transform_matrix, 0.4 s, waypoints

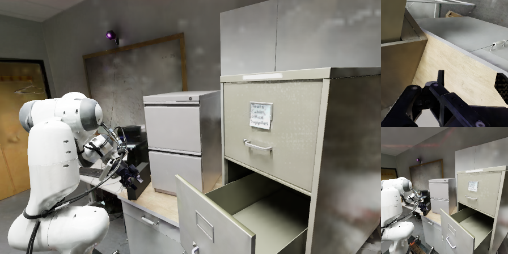R 423 182 237, 17 -74 -65, -6 65 -75, 69. Camera -171 -572 756, 81 54 -23, 55 -83 -5
matrix: -0.983 -0.064 0.173 0.423 -0.172 0.654 -0.737 0.182 -0.066 -0.754 -0.654 0.237; gripper: 0.069

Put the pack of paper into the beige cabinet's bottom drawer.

matrix: -0.975 -0.178 0.134 0.470 -0.222 0.813 -0.538 0.267 -0.013 -0.554 -0.832 0.228
